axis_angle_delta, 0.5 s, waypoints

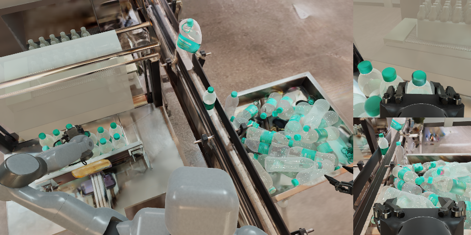R 287 -575 306, 71 39 -59, 47 -88 -3, 89. L 520 578 103, 61 54 -58, 66 -75 0, 50. Camera -127 5 1296, 53 3 -85, 6 -100 0

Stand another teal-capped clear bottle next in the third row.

left position: -1.9 -1.9 3.8; rotation: 0.46 -0.56 -0.69 0.2; gripper: 6.0
